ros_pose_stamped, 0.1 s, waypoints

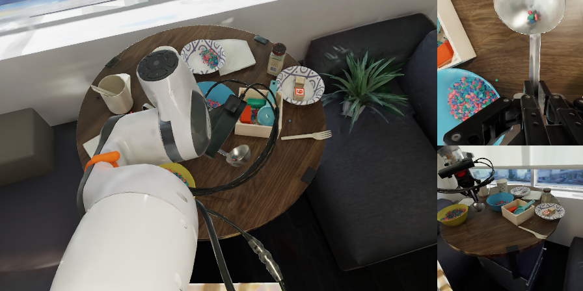R 428 -77 132, 10 -19 -98, -84 51 -19, 12. Camera 51 -113 861, 45 1 -89, 1 -100 0
pose: {position: {x: 0.4277, y: -0.0769, z: 0.1315}, orientation: {x: -0.482, y: 0.870, z: -0.108, w: 0.000}}
gripper: {position: 0.0118}

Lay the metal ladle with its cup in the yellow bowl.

pose: {position: {x: 0.4028, y: -0.0389, z: 0.1327}, orientation: {x: -0.412, y: 0.906, z: -0.100, w: 0.008}}
gripper: {position: 0.0000}
